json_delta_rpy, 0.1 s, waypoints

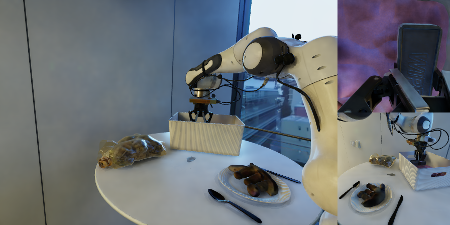R 621 -297 106, -2 3 -100, 81 58 1, 47. Camera 36 476 338, 73 -66 -15, -67 -75 3

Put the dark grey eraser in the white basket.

{"arm": {"position": {"x": 2.5, "y": -7.0, "z": -7.8}, "rotation": {"roll": -1.8, "pitch": -1.0, "yaw": -0.4}, "grip": 0.82}}
